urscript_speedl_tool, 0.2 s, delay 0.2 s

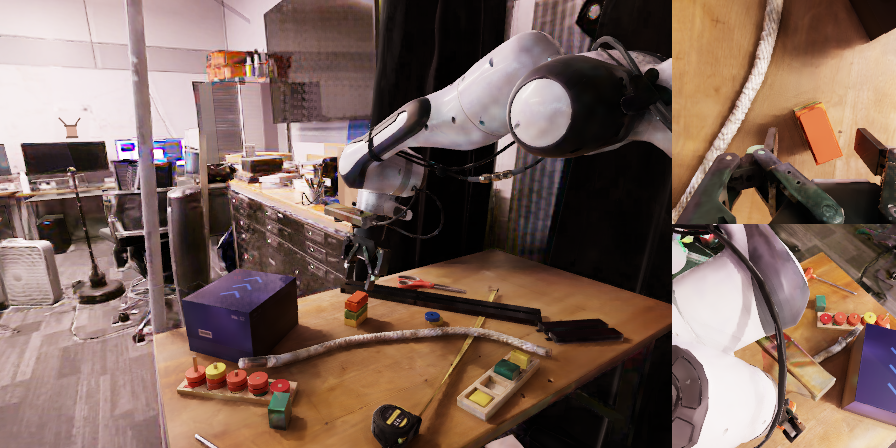R 48 361 831, -21 97 -13, -60 -2 80, 67. Camera 469, -1 25 97, 100 2 0

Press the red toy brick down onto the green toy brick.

speedl(in_tool([-0.002, 0.005, 0.062, 0.01, -0.14, -0.21]), a=5)
rq_move(43)
